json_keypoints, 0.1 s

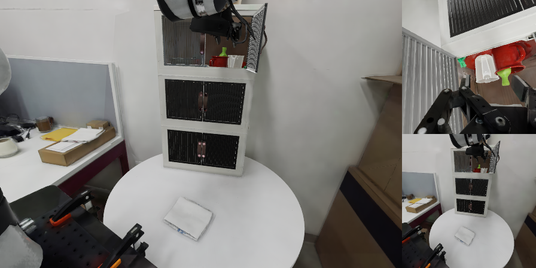R 764 -54 676, 78 8 -62, 2 99 14, 66. Camera 22 -378 624, 80 46 -40, 51 -86 3
{"arm": {"points": [669.6, -63.2, 750.1, 763.0, -96.5, 669.9, 764.4, -11.5, 682.3]}}

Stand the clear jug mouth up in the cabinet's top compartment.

{"arm": {"points": [666.3, -61.8, 752.6, 761.7, -94.6, 675.0, 762.7, -10.4, 687.3]}}
